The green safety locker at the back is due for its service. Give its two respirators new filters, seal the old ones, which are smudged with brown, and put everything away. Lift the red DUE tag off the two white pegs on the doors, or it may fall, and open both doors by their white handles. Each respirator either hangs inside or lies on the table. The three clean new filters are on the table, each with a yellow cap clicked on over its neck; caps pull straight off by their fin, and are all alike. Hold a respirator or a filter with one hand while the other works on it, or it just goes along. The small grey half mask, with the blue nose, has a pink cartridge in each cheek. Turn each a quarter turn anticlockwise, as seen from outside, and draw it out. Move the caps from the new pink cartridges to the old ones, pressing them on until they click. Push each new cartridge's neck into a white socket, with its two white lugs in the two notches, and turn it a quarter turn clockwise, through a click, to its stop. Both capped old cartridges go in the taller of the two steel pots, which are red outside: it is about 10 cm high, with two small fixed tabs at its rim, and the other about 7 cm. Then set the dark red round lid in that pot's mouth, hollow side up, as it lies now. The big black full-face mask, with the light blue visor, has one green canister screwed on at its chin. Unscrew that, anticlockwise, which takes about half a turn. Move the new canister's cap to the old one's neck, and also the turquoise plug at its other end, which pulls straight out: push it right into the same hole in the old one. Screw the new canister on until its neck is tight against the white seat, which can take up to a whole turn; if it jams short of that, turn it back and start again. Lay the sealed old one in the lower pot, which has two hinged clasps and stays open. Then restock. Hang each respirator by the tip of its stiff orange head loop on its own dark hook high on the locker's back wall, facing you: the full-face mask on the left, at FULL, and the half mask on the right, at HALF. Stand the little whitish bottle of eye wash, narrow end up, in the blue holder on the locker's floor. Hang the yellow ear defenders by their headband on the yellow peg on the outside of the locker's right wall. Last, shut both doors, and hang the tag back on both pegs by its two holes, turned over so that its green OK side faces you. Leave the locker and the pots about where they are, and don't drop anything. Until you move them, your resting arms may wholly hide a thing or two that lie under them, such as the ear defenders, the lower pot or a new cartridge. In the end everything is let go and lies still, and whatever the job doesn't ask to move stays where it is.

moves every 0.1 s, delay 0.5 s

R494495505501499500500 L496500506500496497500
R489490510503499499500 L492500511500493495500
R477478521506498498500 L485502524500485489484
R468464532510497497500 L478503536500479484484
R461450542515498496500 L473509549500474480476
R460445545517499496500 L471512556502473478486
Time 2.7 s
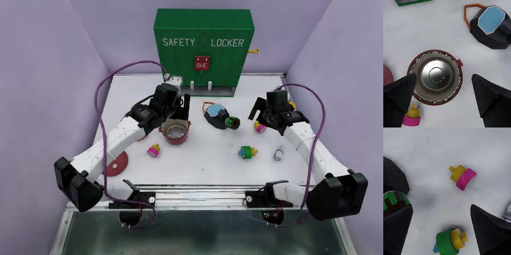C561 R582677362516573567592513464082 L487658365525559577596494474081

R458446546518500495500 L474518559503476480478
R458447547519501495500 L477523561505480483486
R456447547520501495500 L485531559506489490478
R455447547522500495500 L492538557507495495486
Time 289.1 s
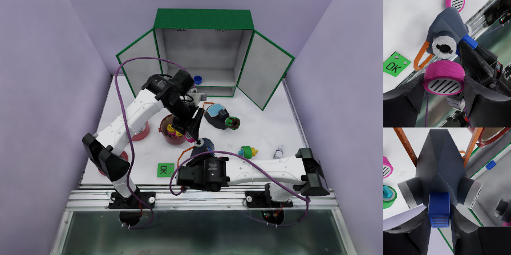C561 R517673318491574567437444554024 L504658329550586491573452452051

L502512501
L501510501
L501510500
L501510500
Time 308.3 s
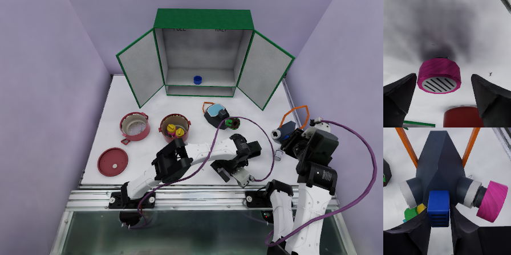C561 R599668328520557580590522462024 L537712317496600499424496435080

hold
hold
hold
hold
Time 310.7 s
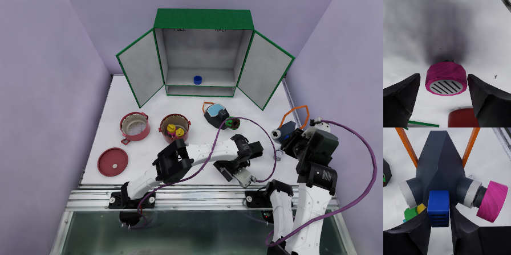C561 R599668328520557580590522462024 L539712317499600500423499437069

hold
hold
hold
R500501499 L500494500
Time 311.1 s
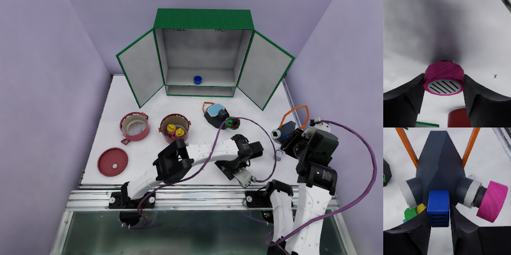C561 R599668328520557580590522462024 L539712317498600500423498437051

R500501498501500501490 L500489500
R500502498 L501477502500499498490
R500502498501499502490 L502468504499497496490
R499503498 L508460506497492491490
R498503499 L512454508495488487490
R497503499 L520452510492482480490
R496504499 L523451513489478475490
R498504499 L527451513488475472490
R499504498 L533445513488474468490
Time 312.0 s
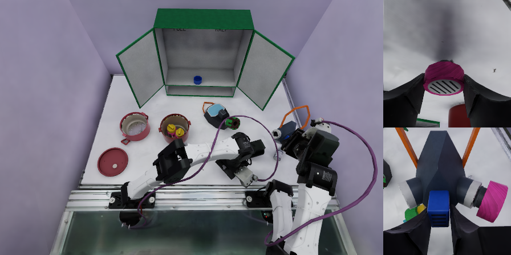C561 R599667328521556580590522461024 L540708317499600500423499437051

R500505499 L541438513489474464490
R501505499 L545433513489474461490
R501505499 L546432514490474460490
R501505499 L547431516490474459490
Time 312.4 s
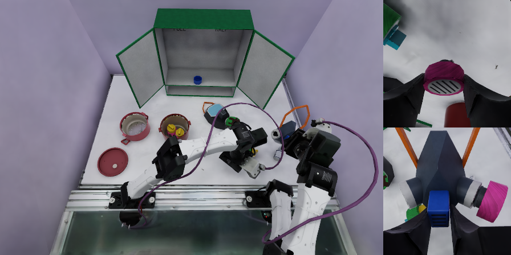C561 R599667328519555581590524463024 L545698321512599495433505425051

R500504499 L546432516490474460490
R500503500 L546433517489475460490
R500501500 L546435517490476461490
L545435516491477462490
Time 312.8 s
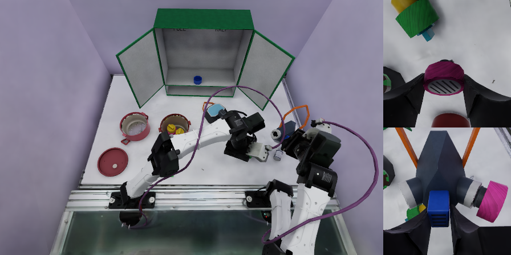C561 R599667328518555581590524464024 L552688326536593493456510411051

L543440511493482466490
L542443506495486469490
L535452502498491475490
L528460501500495481490
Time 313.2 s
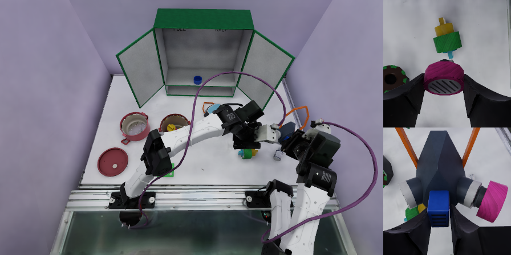C561 R599668328518556581590524463024 L562677330559581498481511403051

L521467500501498485490
L517470500502499488490
L515472503503499489490
L514472504503499489490
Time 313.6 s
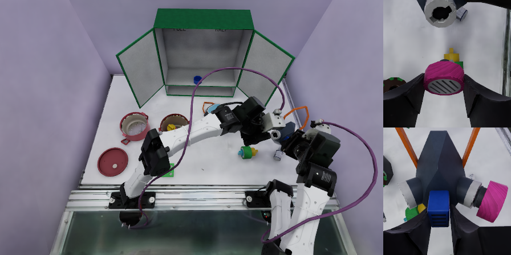C561 R599668328518556581590524463024 L573669334576564506504504400051

L513476503503500490490
L512479503503500490490
L511479503503500491490
L510482502503500492490
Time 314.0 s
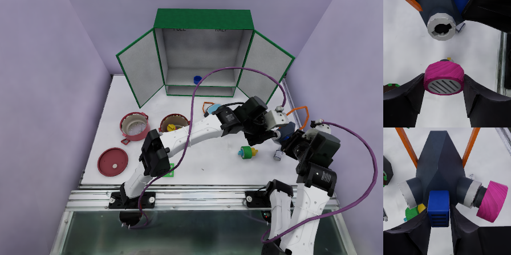C561 R599668328518556581590524463024 L575666333579561507507501400051

L506485501502500494490
L504489500501500496490
L501492500
L499495500
